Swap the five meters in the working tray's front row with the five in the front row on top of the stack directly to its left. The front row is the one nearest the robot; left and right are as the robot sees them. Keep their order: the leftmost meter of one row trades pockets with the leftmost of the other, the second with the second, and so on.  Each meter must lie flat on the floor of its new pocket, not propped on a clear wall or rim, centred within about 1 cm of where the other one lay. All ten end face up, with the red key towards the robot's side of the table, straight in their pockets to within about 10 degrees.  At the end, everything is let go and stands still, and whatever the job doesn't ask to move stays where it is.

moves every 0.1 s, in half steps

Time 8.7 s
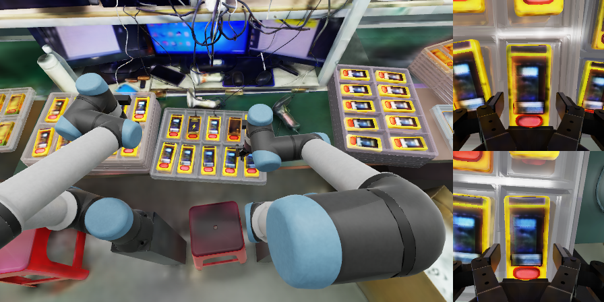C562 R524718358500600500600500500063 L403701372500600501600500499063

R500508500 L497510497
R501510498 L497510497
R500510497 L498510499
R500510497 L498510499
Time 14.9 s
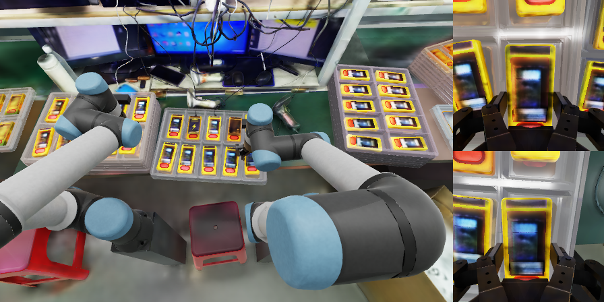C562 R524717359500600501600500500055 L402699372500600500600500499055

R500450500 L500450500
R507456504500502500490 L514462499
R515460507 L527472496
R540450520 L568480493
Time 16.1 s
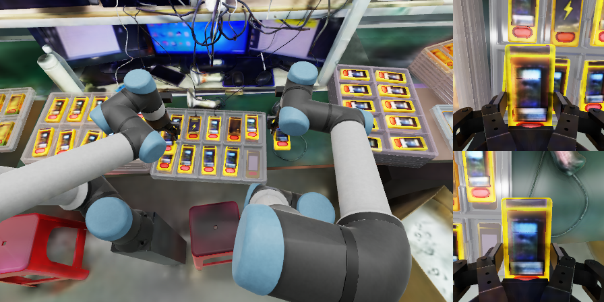C562 R552689372500600501600500496055 L446694368504600500600496498055

R585436538 L728544467499504492490
R555460524 L728544467499504492490
R533476514 L728544467499504492490
R516488508 L728546467499504492490
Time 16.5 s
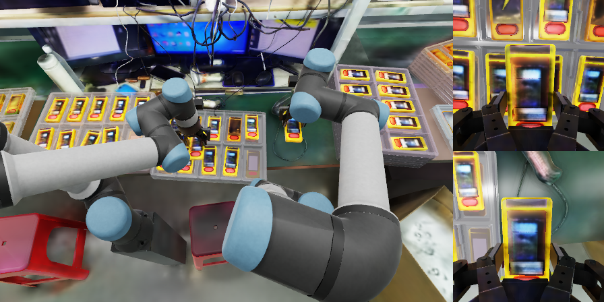C562 R560683376500600501600500494055 L473699365507600500600493496055

R507496504 L728546467499504492490
R503498503 L728546467499502494490
L728546467499502494490
L716544470
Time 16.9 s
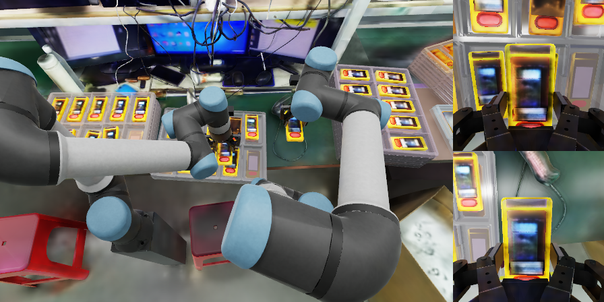C562 R561682376500600501600500494055 L500704361510600500599490495055

L702542471499502494490
L661534476
L625528480
L581520486
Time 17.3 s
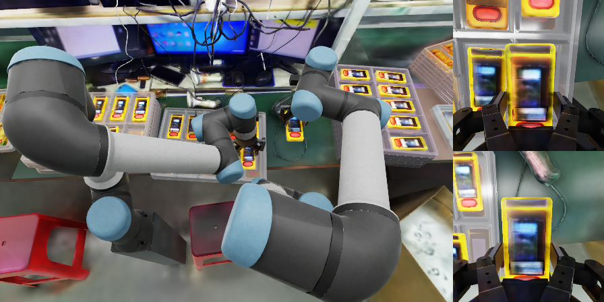C562 R561682376500600501600500494055 L521708359512599500599488495055

L550512489
L526508493
L514506496
L508504496
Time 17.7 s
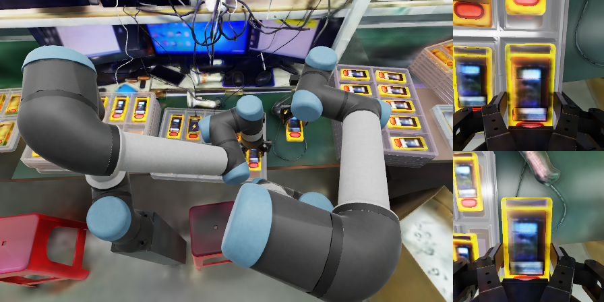C562 R561682376500600501600500494055 L525709358512599500599488495055

L505504497
L503504497
hold
hold
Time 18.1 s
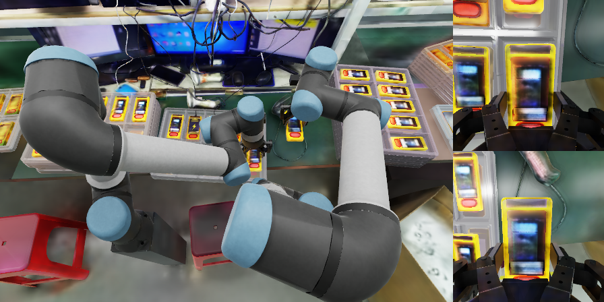C562 R561682376500600501600500494055 L525710358512599500599488495055

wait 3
L498512499
L498524499
L498540499500502500490
L498552499
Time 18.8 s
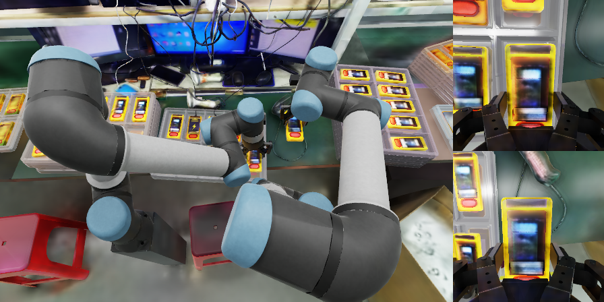C562 R561682376500600501600500494055 L526712358512599500599488494055

L498558499
L498560499
L498550499
L498540499
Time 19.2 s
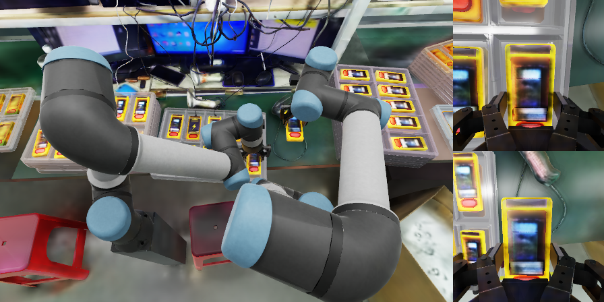C562 R561682376500600501600500494055 L526718358513599500599487494055

L498528499
L498518499
L497512497
L497506497
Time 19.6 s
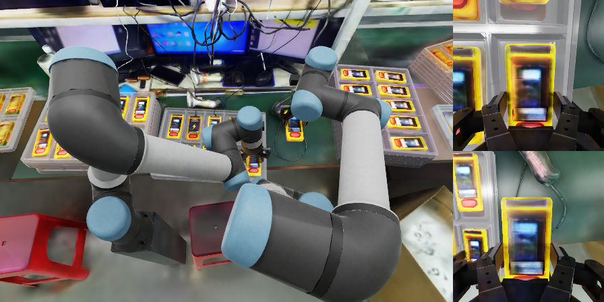C562 R561682376500600501600500494055 L526721358513599500599487494055

L496504499499500502514
L497500500499500502513
L497490500499500502513
L499478502500500500513
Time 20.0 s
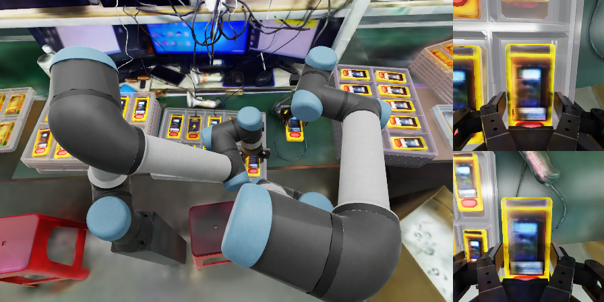C562 R561682376500600501600500494055 L525721357512599499599488494063

L500470503500500500510
L503464503
L493458505
L483456505
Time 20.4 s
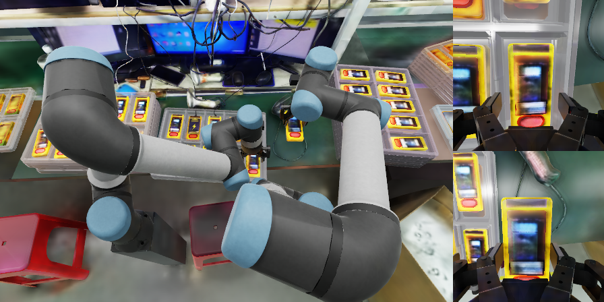C562 R561682376500600501600500494055 L525718357511599499599489493068

L442452507
L406448511
L356448515500498500500
L320446516
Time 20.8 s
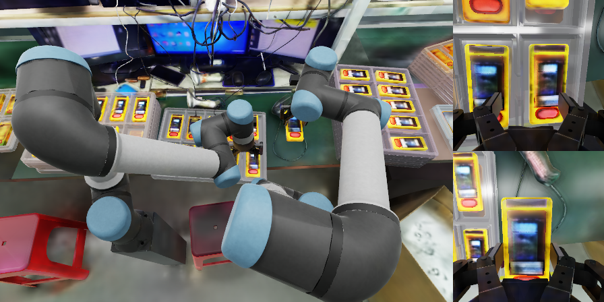C562 R561682376500600501600500494055 L515713358511599499599489493068

L294448518500498503500
L280448517
R486502499 L272450518
R472502500 L270450516500498503500
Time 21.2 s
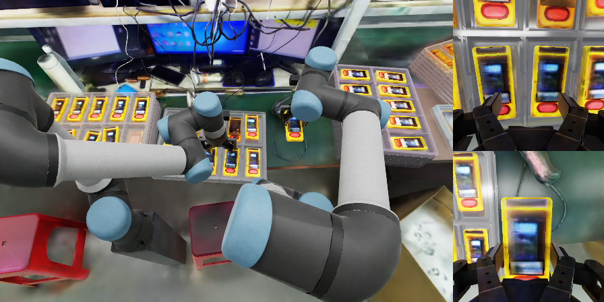C562 R561682376500600501600500494055 L490707360510599499599490494068

R429506499 L268450515
R390508498 L268452515502496504500
R346512496500500497490 L268452515
R312514494 L267452514501496506500
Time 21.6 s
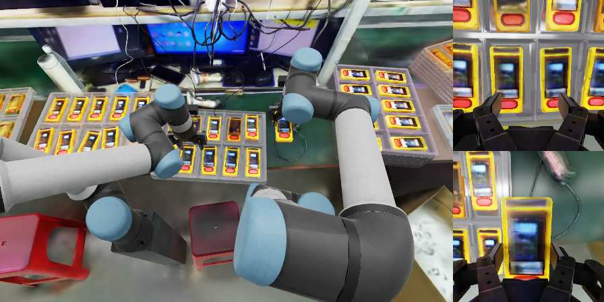C562 R549683376501600500600500494055 L462701362509600499599491495068

R289514493501498496490 L266456515501496506500
R275514494 L264462514501496506500
R269514495501496496490 L264472514501496506500
R265514494499496494490 L262482513
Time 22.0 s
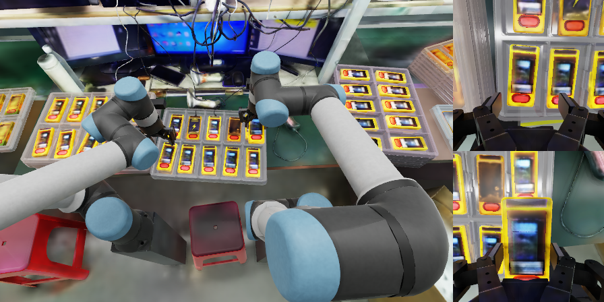C562 R523685375502600500600498495055 L434697365507600500600493496068

R265514494501498493490 L262490513
R262514494501498493490 L262496510501496506500
R262514494501498493490 L262498510501496506500
R260514493501498493490 L261498512501496506500
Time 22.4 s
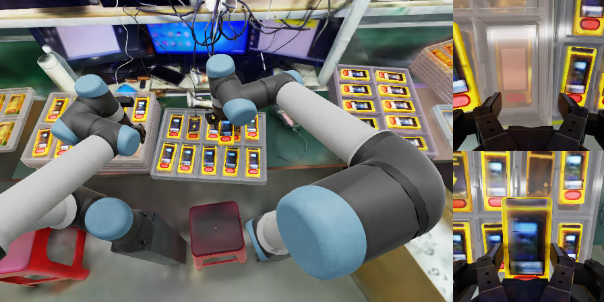C562 R495687375505600500600495496055 L406697366505600499600495497068

R260514493501496493490 L262498513501496506500
R260516493499496494490 L261498514
R260516493499496494490 L261498514
R260516493499498494490 L260498516502498504500
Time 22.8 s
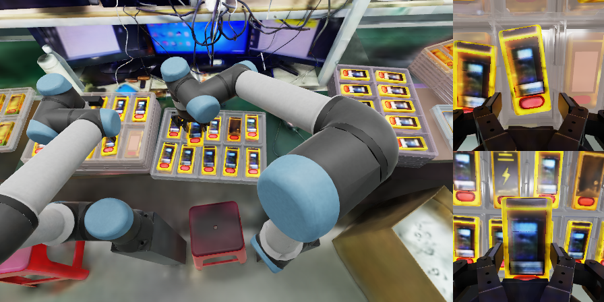C562 R466688374508600500600492498055 L378697368503600499600497498068

R260518493499498494490 L258498515
R260518493499498494490 L258498515502498504500
R260518493 L258498515
R262518492501498496490 L258498515502498504500
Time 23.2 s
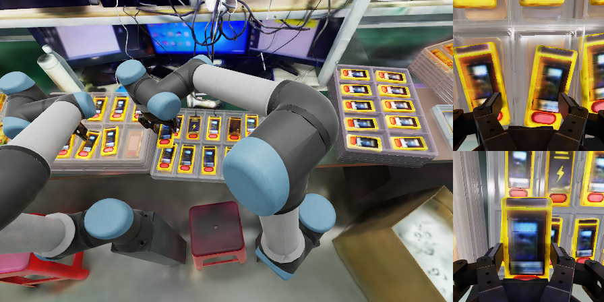C562 R438690374510600500599490499055 L350697370502600499600498498068

R276518493 L271498515
R289516493501498496490 L284498512
R332514494 L325498509502498504500
R367512495 L363498507
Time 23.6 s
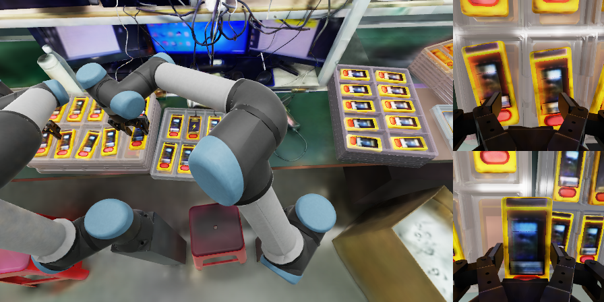C562 R413692373511599501599489499055 L325698372501600500600499499068

R414508497 L409496504
R448506497 L442496502
R473504498 L466494501
R487504500 L480494502
